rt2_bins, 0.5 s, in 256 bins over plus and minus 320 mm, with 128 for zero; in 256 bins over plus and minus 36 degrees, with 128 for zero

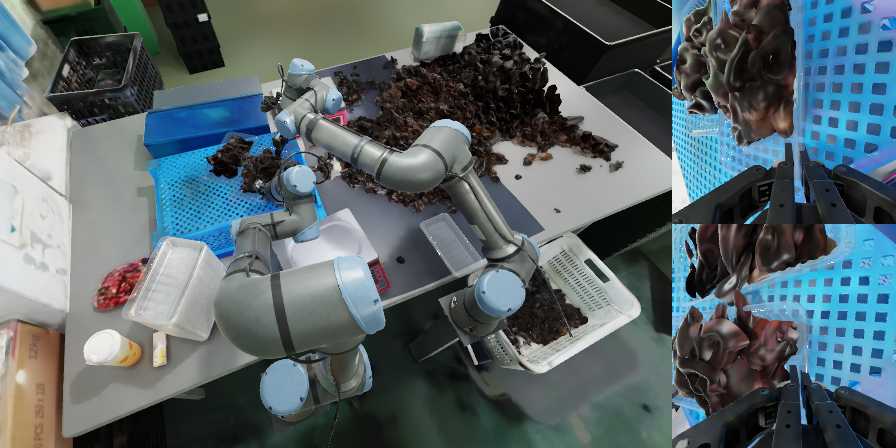R 743 103 194, -14 44 -89, 68 -60 -41, 4. L 566 201 192, 54 31 -79, -53 -60 -60, 7. Camera -90 207 1055, 47 -19 -86, -37 -93 0

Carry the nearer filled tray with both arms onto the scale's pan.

0 128 128 135 128 128 128 243 128 128 135 128 128 128 234
